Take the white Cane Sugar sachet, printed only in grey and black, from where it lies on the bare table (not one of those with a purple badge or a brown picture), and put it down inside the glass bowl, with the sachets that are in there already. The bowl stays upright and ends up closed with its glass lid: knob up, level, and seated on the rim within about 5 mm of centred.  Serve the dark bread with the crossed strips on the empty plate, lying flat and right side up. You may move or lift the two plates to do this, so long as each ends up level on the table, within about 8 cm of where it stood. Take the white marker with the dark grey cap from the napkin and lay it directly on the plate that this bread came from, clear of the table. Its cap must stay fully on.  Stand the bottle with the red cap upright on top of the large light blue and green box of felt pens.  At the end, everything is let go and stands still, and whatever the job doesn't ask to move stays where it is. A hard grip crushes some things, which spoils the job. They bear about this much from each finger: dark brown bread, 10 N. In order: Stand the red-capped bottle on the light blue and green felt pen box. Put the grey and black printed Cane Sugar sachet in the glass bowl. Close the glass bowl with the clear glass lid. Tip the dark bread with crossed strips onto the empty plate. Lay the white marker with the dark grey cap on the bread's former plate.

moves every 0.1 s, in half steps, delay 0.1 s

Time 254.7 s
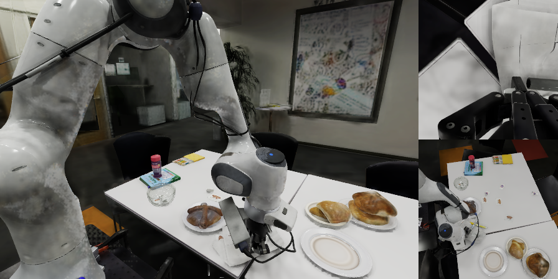C517 R528634378495598520481480596000e470475360

R498490512
R495492513
R495492513
R495492513
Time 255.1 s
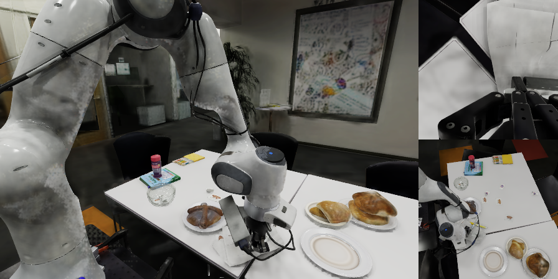C517 R528634380495598520481480596000e470475361

R495492513
R497492509
R497492508
R499492504
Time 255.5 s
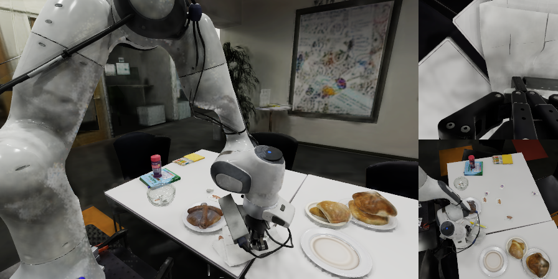C517 R528634381495598520481480596000e469475361

R499494502
R497494501
R497494501
R497494501
R497494501
R497494501
R497494501
R497496501
R496496501
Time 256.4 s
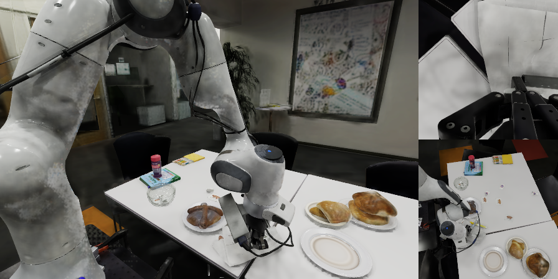C517 R528634382495598520481480596000e469475361

R494498500
R494500498
hold
hold
